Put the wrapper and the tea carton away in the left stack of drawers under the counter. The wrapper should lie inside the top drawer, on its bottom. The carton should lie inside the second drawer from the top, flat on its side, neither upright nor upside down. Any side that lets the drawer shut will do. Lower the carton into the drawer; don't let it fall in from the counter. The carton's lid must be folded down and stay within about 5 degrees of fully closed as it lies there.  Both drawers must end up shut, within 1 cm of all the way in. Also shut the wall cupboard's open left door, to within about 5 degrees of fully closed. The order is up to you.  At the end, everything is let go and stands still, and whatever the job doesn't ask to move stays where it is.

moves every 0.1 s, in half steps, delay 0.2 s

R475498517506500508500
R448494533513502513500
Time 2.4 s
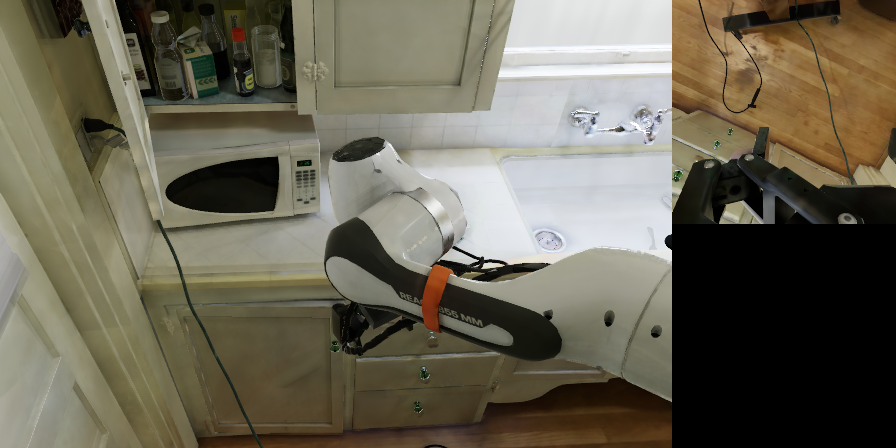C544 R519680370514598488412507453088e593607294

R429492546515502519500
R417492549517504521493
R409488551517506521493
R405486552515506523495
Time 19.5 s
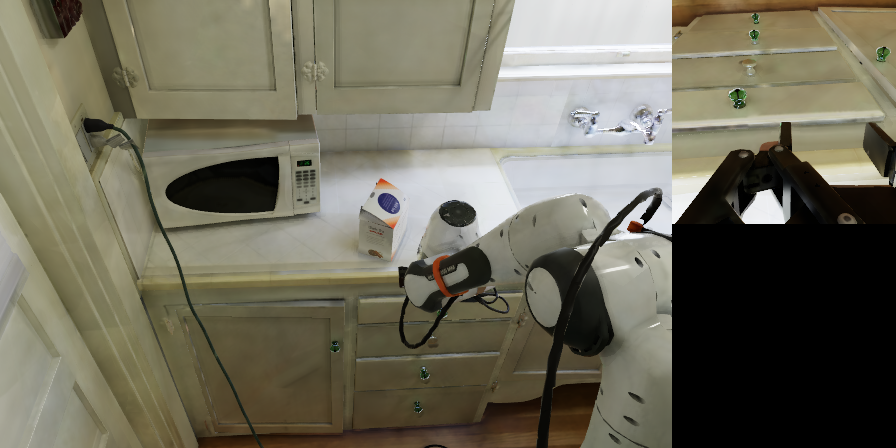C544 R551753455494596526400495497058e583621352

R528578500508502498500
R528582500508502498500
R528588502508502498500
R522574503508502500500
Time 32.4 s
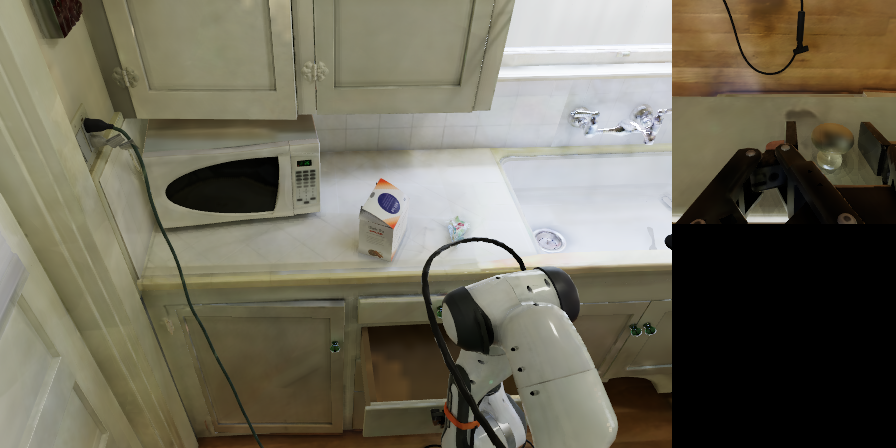C544 R575834412498598521400500494051e570670382

R477332481484500499500
R483360477484498499500
R475358485484502499500
R472358494482506499500
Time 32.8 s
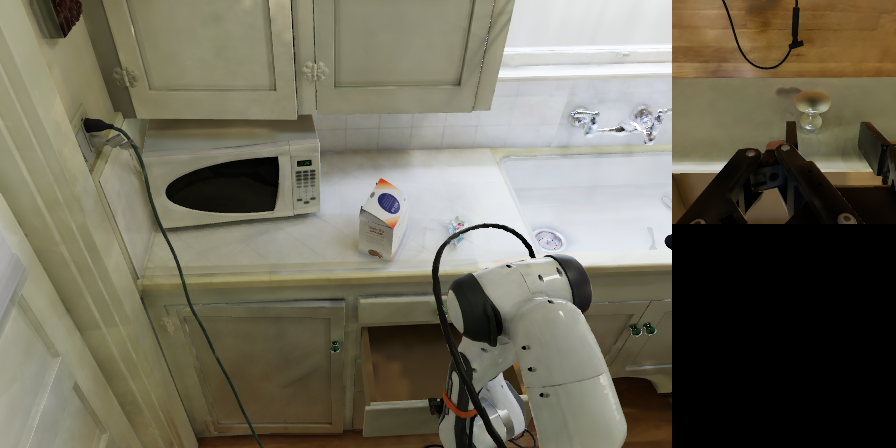C544 R571819415498598519400499494051e571658378

R459356516482512499500
R452352535482514499500
R451352549484516499500
R451358559484518499500
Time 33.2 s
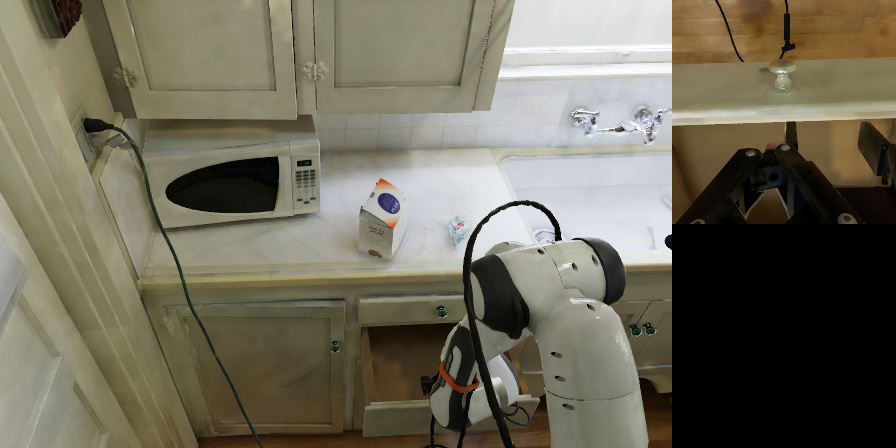C544 R564802418498599513400498500051e573640369

R452364563484520499500
R450370565484520499500
R446374565484520499500
R446376565484518499500
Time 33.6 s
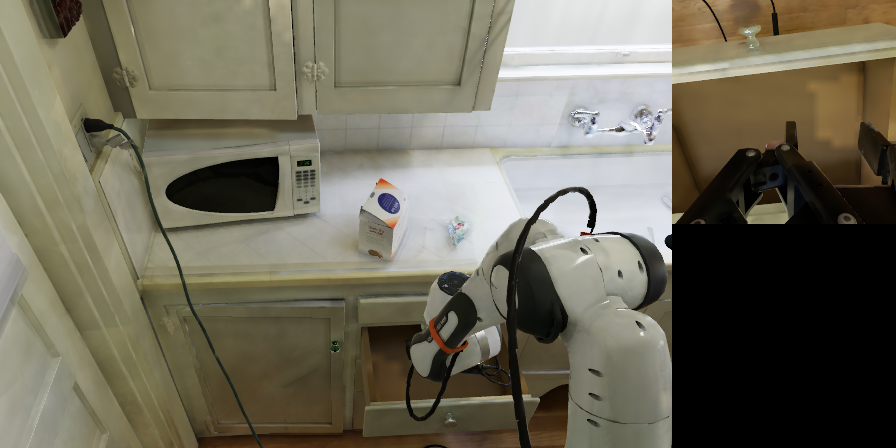C544 R554783430499600508400498509051e576629360

R446378565490516497500
R446380565494514492500
R448382563505510480500
R447384561516506469500
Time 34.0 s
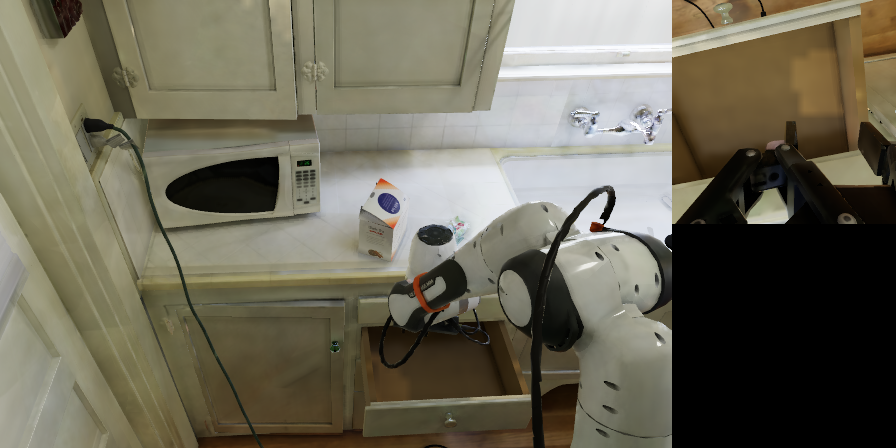C544 R545765442500600506402499518051e575625355

R452384563524502461500
R458384563528500456500
R464382568529500454506
R470380572531502452506
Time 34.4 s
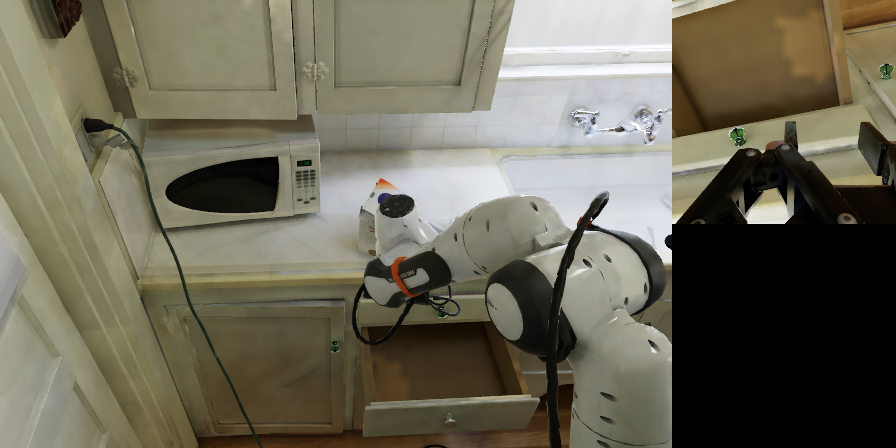C544 R533750452514598517402510519051e569624351

R470378576533502452506
R469382582533502452500
R465388586535502452500
R463392590535502452500
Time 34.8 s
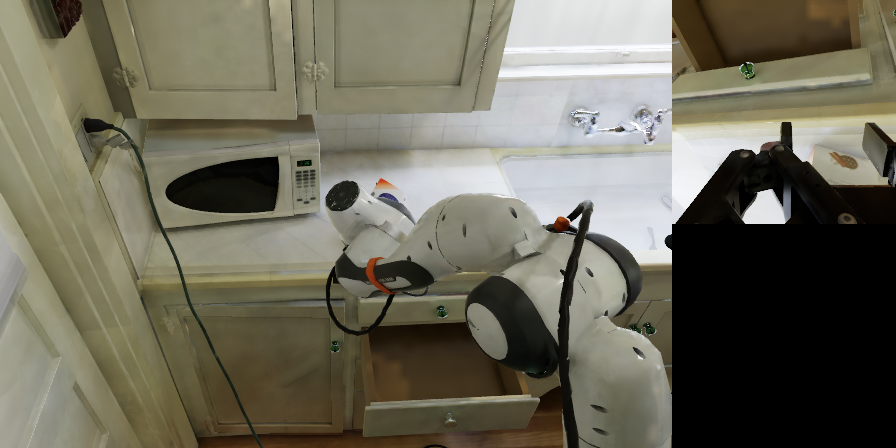C544 R524732461533588533406526522059e562625349

R465412592532504456500
R465430592530504458500
R471446590526504462500
R486464569518504471500
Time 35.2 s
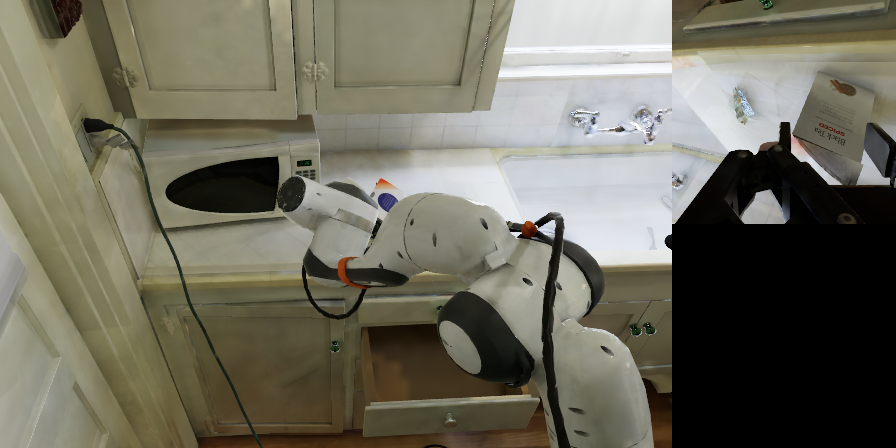C544 R516718471548574547412540526059e553630350

R490474565515504475500
R493476558515504477500
R495476556513504479500
R495478550513504481500
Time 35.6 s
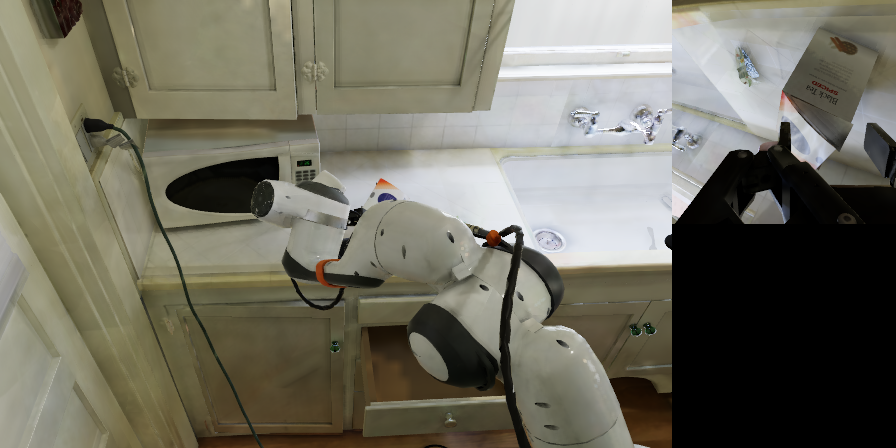C544 R511716480554565553416546530059e546638353

R499478544511504481500
R502478538509504483500
R504478532507504484500
R506478530507504484500
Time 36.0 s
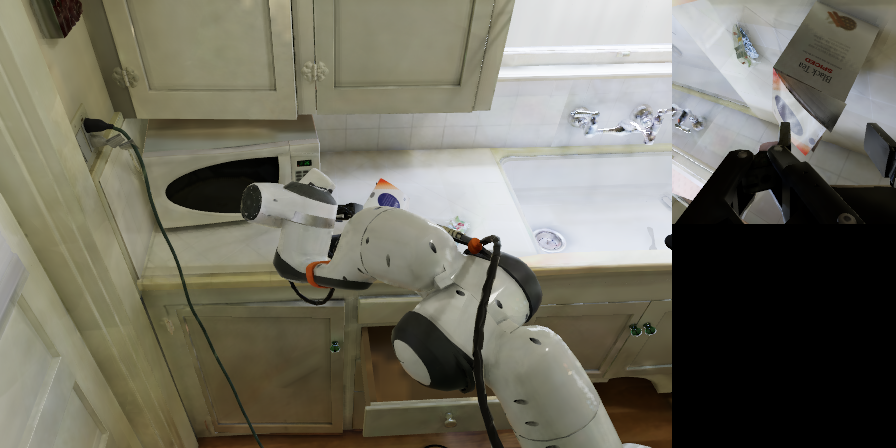C544 R508715485557560556418548532059e542644356

R506478530505504484500
R506478528505504484500
R509478523503504486500
R513480519501502488500
